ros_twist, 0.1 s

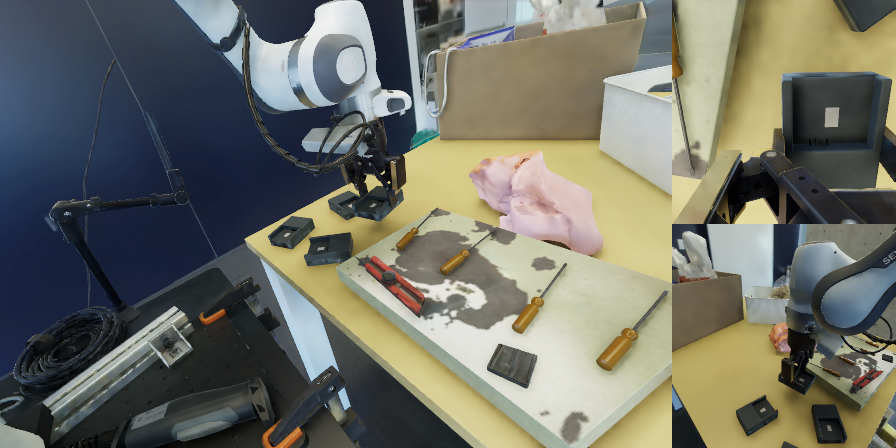R 648 128 68, 2 -1 -100, -24 97 -2, 66. Camera 294 -361 377, 39 78 -49, 81 -55 -22

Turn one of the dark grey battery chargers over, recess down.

twist: {linear: {x: 0.024, y: 0.026, z: -0.005}, angular: {x: 0.00, y: -0.01, z: 0.67}}
gripper: {position: 0.026}
